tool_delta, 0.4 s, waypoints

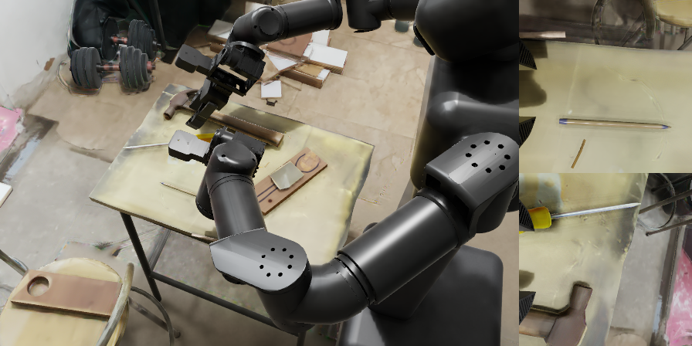R -168 964 845, -55 83 5, 9 0 100, 52. L -97 963 587, -23 97 8, 32 0 95, 42. Camera 1023, 0 82 57, 100 0 0

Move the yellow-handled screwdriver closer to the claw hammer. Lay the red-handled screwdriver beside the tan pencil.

R496478499508506487501 L451485489501502498508
